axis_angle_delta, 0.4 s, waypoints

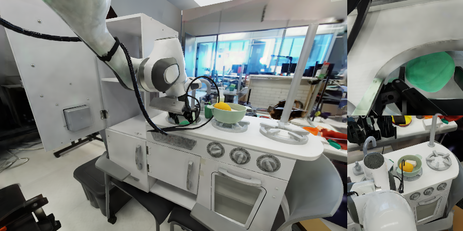R 830 15 -28, 36 -2 -93, -2 100 -3, 72. Camera 349 -269 209, 77 55 -32, 59 -81 2

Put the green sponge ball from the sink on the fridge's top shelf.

position: 0.3 -0.1 -0.3; rotation: -0.15 -0.77 -0.62 0.8; gripper: 2.8
